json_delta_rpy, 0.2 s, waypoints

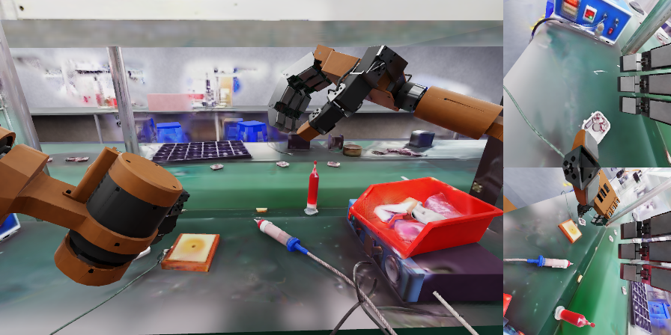R 514 -89 275, -23 48 -85, -97 -5 24, 69, tips -133 -46 136, -172 -125 132, -147 -153 129, -123 -179 116. L 493 258 59, -28 33 -90, 43 88 19, 68, tips -131 54 133, -162 133 129, -136 159 128, -111 184 116. Base. Camera 72 1 364, 94 0 -35, 0 -100 0

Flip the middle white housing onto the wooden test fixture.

{"right": {"rotation": {"roll": 0.1, "pitch": 0.0, "yaw": -0.1}, "thumb": {"thumb_x": -0.1, "thumb_y": 0.0, "thumb_z": 0.0}, "index": {"index_x": -0.2, "index_y": -0.2, "index_z": 0.0}, "middle": {"middle_x": -0.4, "middle_y": -0.3, "middle_z": -0.1}, "ring": {"ring_x": -0.1, "ring_y": -0.1, "ring_z": 0.0}}, "left": {"position": {"x": -0.9, "y": -1.0, "z": 12.1}, "rotation": {"roll": 0.0, "pitch": -0.2, "yaw": 0.0}, "grip": 0.56, "index": {"index_x": -0.3, "index_y": 0.3, "index_z": 0.1}, "ring": {"ring_x": -0.3, "ring_y": 0.3, "ring_z": -0.1}}}
